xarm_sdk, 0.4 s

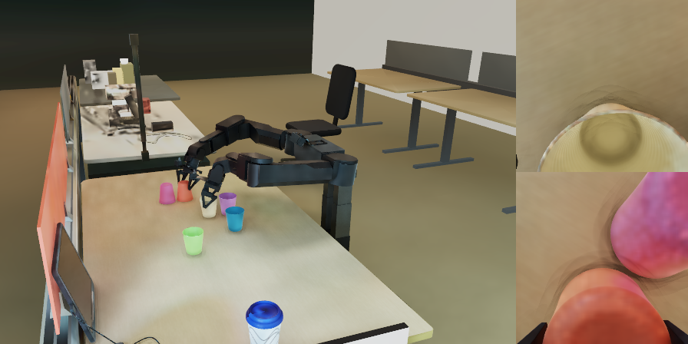R 647 -289 66, 43 26 -86, 53 -85 0, 63. L 599 -62 75, 32 -15 -94, -41 -91 1, 98. Base. Camera 1053 1737 878, -33 -88 -34, -93 36 0
right.set_servo_cartesian([646.7, -288.8, 65.5, 179.9, -30.1, 31.8])
right.set_gripper_position(536)
left.set_servo_cartesian([599.0, -62.2, 75.3, 179.6, -20.5, -24.1])
left.set_gripper_position(837)
base.move(0.0, 0.0, 0.0)

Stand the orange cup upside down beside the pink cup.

right.set_servo_cartesian([645.7, -289.8, 63.5, 180.3, -30.2, 31.6])
right.set_gripper_position(491)
left.set_servo_cartesian([596.6, -65.7, 71.4, 179.7, -20.2, -24.7])
left.set_gripper_position(849)
